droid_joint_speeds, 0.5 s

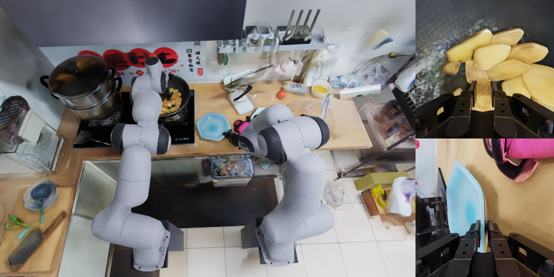R joints 11 30 3 -133 143 139 -124, 540 -102 379, 61 57 -55, -40 -38 -84, 10. L joints -13 58 16 -63 -17 124 -15, 794 261 442, 9 -3 -100, -43 -90 -2, 20. Camera -85 6 1531, 47 0 -88, -3 -100 -2

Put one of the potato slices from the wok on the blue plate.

[-0.01, 0.00, 0.01, 0.00, -0.01, -0.01, -0.02, 1.00, 0.00, 0.00, 0.00, 0.00, 0.00, 0.00, 0.00, 1.00]
